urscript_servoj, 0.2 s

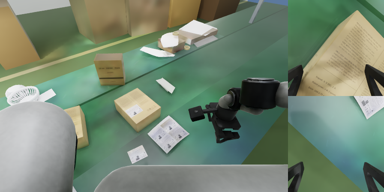R joints -53 74 -75 -140 -7 59 -58, 339 -197 234, -4 -3 -100, 100 -4 -3, 89. L joints 0 20 72 -82 15 74 -13, 288 651 103, 40 29 -87, 88 -39 27, 90. Torso joints 720. Base. Camera 63 59 693, 70 1 -71, 0 -100 -1
servoj([-0.9244, 1.2908, -1.3130, -2.4481, -0.1160, 1.0282, -1.0068]) # right
rq_move(4) # right
servoj([-0.0029, 0.3564, 1.2590, -1.4256, 0.2700, 1.2985, -0.2274]) # left
rq_move(1) # left
set_torso([0.720])
set_base([0.000, 0.000, 0.0000])

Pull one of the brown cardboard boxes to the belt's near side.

servoj([0.0016, 0.3240, 1.2639, -1.4668, 0.2669, 1.3237, -0.2129]) # left
rq_move(2) # left
set_base([0.000, 0.000, 0.0002])
